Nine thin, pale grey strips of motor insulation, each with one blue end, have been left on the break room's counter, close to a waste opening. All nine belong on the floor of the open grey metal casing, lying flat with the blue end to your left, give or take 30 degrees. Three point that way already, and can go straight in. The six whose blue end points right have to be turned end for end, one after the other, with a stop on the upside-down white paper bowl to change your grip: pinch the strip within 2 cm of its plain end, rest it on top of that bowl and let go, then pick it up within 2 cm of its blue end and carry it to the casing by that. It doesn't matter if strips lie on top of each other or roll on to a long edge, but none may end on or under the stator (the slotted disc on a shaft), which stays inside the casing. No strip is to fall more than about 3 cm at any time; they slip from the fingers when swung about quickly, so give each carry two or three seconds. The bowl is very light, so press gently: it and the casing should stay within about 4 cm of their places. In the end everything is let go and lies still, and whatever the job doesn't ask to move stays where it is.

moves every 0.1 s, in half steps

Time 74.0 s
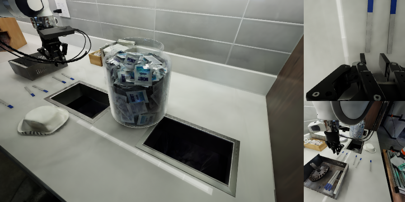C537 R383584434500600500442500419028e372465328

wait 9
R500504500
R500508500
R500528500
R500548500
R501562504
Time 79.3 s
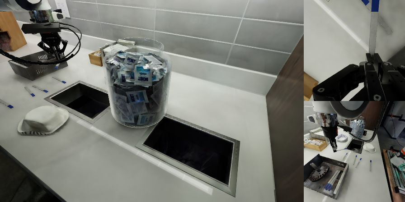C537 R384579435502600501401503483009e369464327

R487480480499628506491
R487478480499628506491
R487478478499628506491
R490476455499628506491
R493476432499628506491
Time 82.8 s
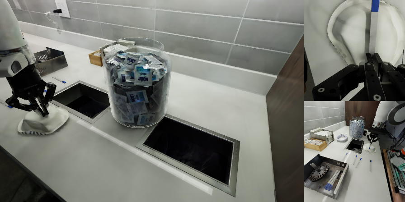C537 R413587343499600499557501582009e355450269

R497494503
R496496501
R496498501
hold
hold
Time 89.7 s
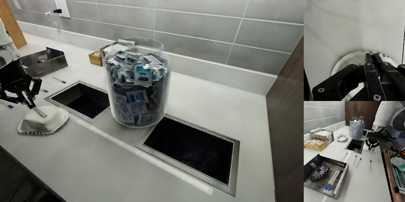C537 R393590355500600500557500582009e355449273

R502458500500502500491
R494428510498500500491
R485402518
R463398545497502503491
R443402568
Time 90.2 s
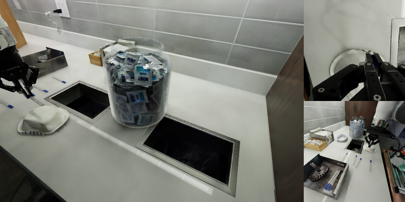C537 R391579361500600500557499582009e352450269

R420430593493502506491
R407456608491502506491
R402478622488504509491
R403494630486504509491
R405502635484504510491
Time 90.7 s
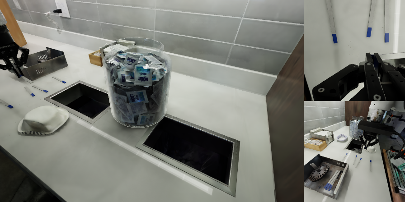C537 R374572381500600500558500582009e353449278

R408504639484504510491
R406504641484504512491
R406502643484504512491
R408498643484504510491
R409496645486504509491
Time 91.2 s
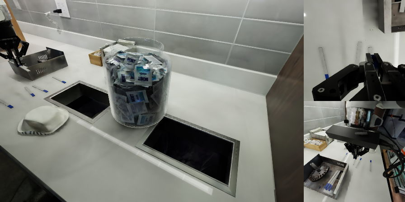C537 R356573406495600495558507581009e357452303

R411496644485504507491
R415496646485504505491
R423496642486502503491
R426496641486502501491
R443494621488502501491
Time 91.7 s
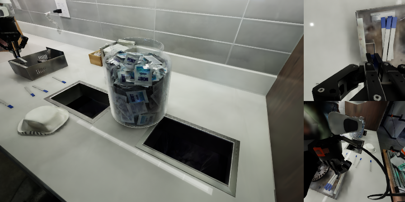C537 R337573430489599491559514579009e359462325

R455494604490502500491
R477502573491500498491
R494510548493500495491
R506530525493500495491
R511544514495500495491
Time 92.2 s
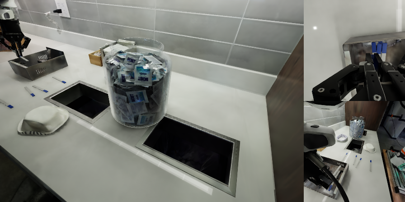C537 R330579441487598488560518578009e358471338

R514550507495500495491
R514550509499500494491
R515534513501500494491
R515518513503500493491
R517500513503500493491
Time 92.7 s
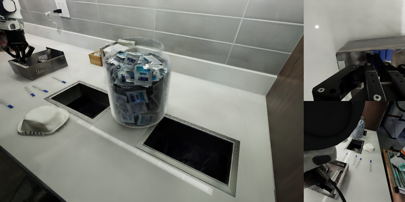C537 R330589440487598485560520578009e359475342

R517490513503500493491
R517484513503500493491
R517484513503498493491
R517484513503498493491
R517484511503498493491
R514486509
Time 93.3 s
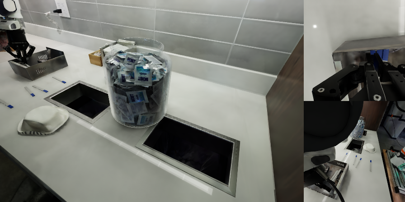C537 R331588442488598487560518578009e359475342

R511490502
R507492496
R505494493
R502496491
R502496491
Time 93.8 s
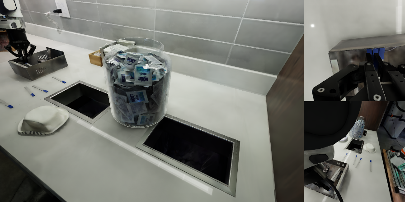C537 R332588443489599487560517579009e358475342

R501496494
R501496494
R501496496
hold
hold
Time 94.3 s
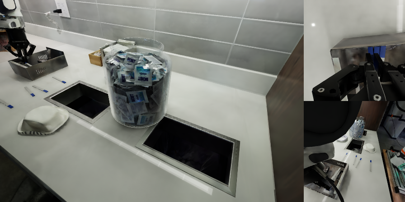C537 R332587442490599486560517579009e358475342

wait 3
R500504498
R500508498
R500518498
R500528498
R498538500
R497544505
R496546509
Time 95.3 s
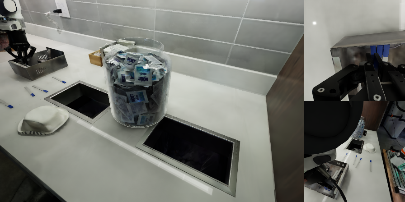C537 R333590440490598484560518578009e358476342

R497546513
R495538515
R495528515
R495520515506500501491
R495516515506500501491
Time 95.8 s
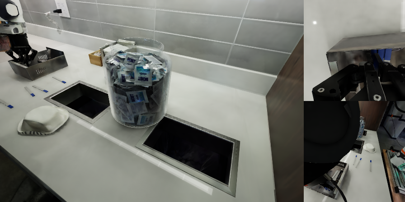C537 R333593440490598484560519578009e358477343

R495516515506500501491
R497516515506502501491
R499516513504502501514
R500512508502500502509
R499506504502500500509
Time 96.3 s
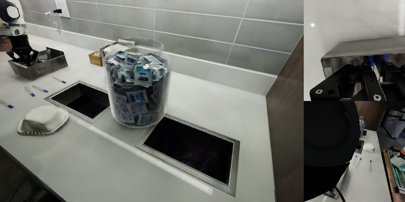C537 R332595442490599486560517578018e358478344

hold
R498476500
R500452500
R500400500
R500352498
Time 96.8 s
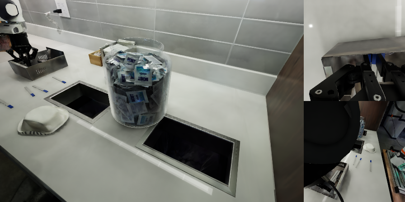C537 R333591443490599488560515579018e358476342

R500328490
R497324484
R507366476495482503500
R518410469495466503500
R552454456497428503500
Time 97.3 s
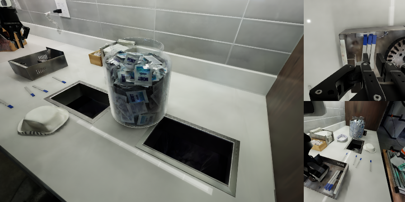C537 R335566443494599490552512584018e358468335

R587478446500398500500
R618488431504378499510
R598488433504402501510
R602486431509398502508
R571484439506420501500
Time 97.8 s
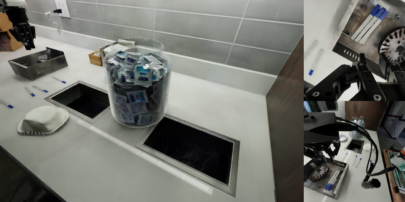C537 R354566437500600491493509599028e362464328

R580486435509408502500
R561486444507424503500
R577488440509412504500
R564488447507424503500
R560488448507408505500
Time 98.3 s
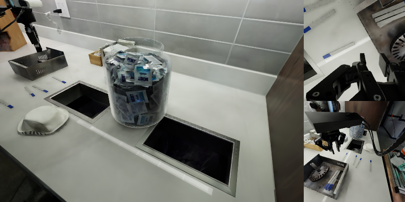C537 R368566430502600497445504584028e364458320

R538488457503424505500
R536488457503410505500
R523488464504426507500
R514490470502404508500
R507490474501386506500
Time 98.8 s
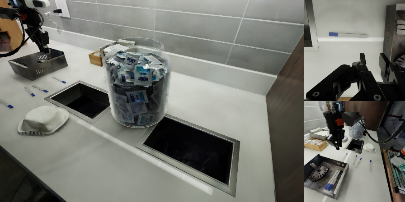C537 R376565426502600499410502543028e365456315

R498490480501406506500
R494494483499394506500
R493500485499378504500
R491526488499360504500
R494550489499350504500
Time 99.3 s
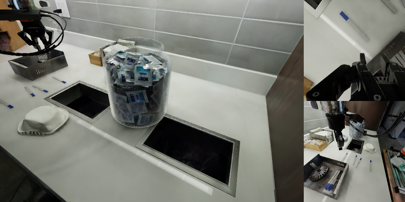C537 R376567425502600499405502470028e366456315

R494578491499362504500
R497598495499376504500
R502592498500412502500
R502576500500440502500
R500544502500466502500
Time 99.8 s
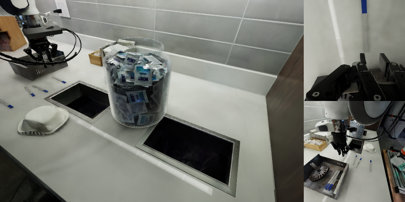C537 R376583424501600499439500420028e369459320

R500518502500480502500
R500500502502488502500
R503494503502492500500
R502494502502494500500
R502494500
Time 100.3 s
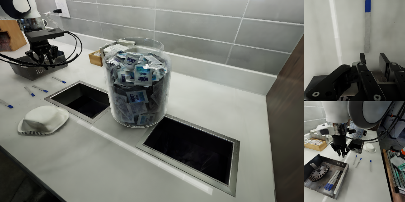C537 R375585424501600500443500418028e370460321

R502494500
R504496499
R502496500
hold
hold
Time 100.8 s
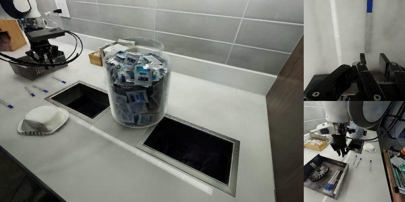C537 R376585424500600500445500417028e370460321

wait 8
R499506496
R499510496
R499530496
R500548498500498500500
R500564500
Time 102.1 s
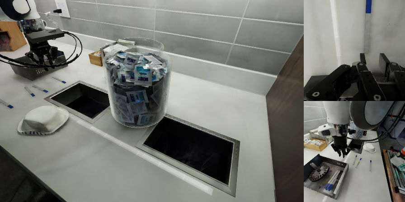C537 R375587423501600500446501416028e371460321

R501574504
R502566508
R500554510
R499540513
R499530513
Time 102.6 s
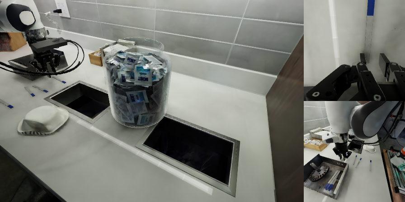C537 R376595422500600500447500415028e373463325

R499524513
R498522511
R498520511
R498520511
R498518511
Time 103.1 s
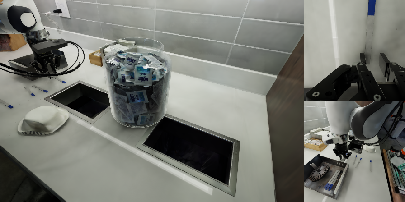C537 R376596422500600500447500415028e373463325

R498516511
R498516511
R498516511
R498514511
R500510510
R500504510
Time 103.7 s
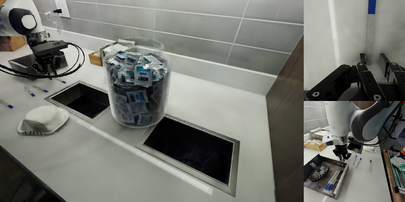C537 R375598423501600500446500416028e373464326

R502502508
R501502504
hold
hold
hold
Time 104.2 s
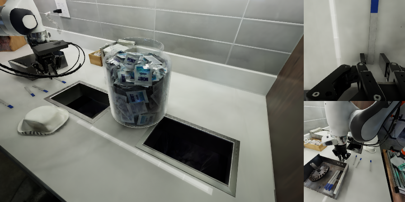C537 R376598424500600501446501416028e373464327

R500502500498500500472
R500502500498500500472
R500502498498500500474
R501498496498500500484
R501494494498500500491
